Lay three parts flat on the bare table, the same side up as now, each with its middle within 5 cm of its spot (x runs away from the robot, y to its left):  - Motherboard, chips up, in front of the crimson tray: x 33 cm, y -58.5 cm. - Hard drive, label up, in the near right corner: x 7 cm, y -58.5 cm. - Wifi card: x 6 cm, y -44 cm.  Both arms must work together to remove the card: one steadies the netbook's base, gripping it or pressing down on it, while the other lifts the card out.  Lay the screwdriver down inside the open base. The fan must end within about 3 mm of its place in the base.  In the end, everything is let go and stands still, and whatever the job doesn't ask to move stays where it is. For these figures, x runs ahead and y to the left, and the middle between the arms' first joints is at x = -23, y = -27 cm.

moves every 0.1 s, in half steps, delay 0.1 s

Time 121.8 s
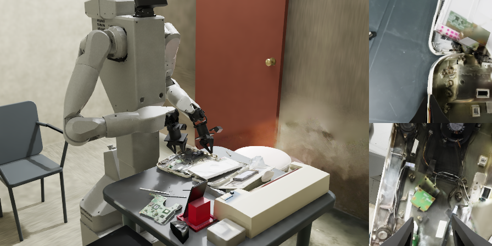C521 R495712710521596521591489459042e384665658 L537722729535579449445473421003e471668854

R489510522516540500500
R490508523516540500500
R493504523515538498500e456542598
R496502520515538498500e455556642
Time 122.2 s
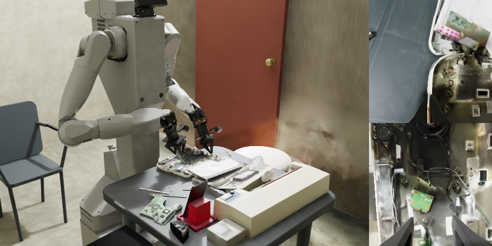C521 R495713709528594521576492435042e375671671 L537722729535579449445473421003e471668854

R494506522515540498500e456564688
R495508527518546497500e463564726
R495508527520552499500e471558760
R492508525517544499500e477544720
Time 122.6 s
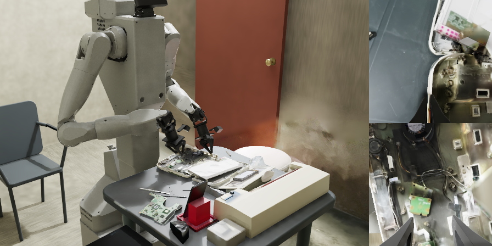C521 R495713709534592521564494424042e370678688 L537722729535579449445473421003e471668854

R489510522516536500500e483530677
R486510519511526502500e487518630
R488508519509516502500e490510584
R494504522507504501500
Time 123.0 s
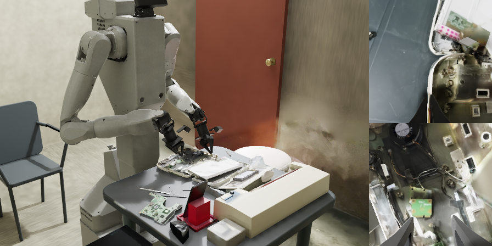C521 R494714710537591519551497414042e368682709 L537722729535579449445473421003e471668854

R502498513
hold
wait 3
R502518504
R503534508
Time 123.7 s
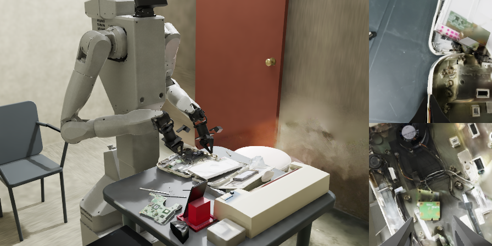C521 R494714712537590521550499414042e368683714 L537722729535579449445473421003e471668854

R501536508e507504565
R498534514e509504577
R501528520
R500524521
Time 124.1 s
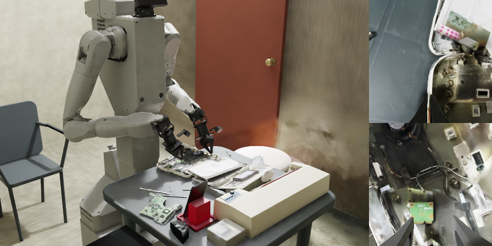C521 R495720711538591519550498413042e369683722 L537722729535579449445473421003e471668854

R498520511e511500557
R498516506e513500567
R501514517
R502512525506498500500
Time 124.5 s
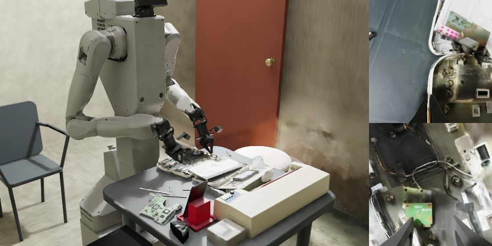C521 R495723710538591519549497413042e371683730 L537722729535579449445473421003e471668854

R498516509
R496516507
R495514506
R495510506
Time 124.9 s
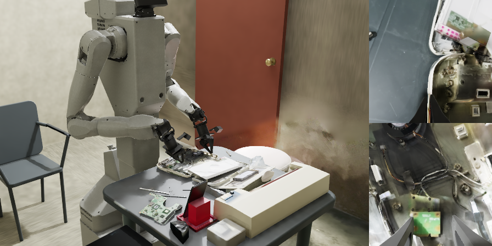C521 R495725712538590520550498414042e371683732 L537722729535579449445473421003e471668854

R495510506
R495508506
R495508506
R495508506
R495508506
R495508506
R496506504
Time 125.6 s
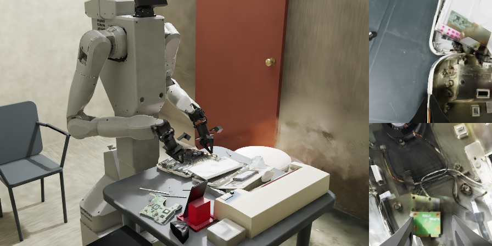C521 R495725712538590521550498413042e371683732 L537722729535579449446473421003e471668854

R497506503
R497506503
R496506502
R496506502
R496506502
R497506503
R497506503
R496506502
R496506502
R497506503
R497506503501500501484
R496504502501500501484
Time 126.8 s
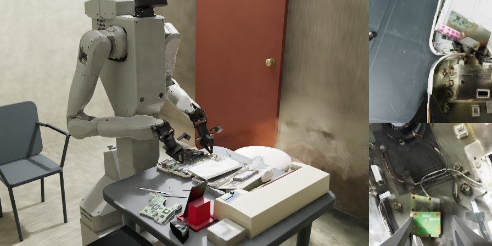C521 R495725713538590522550500414035e371683733 L537722729535579449446473421003e471668854

R499506499499500501492
R498506496
R498504496
R500504497
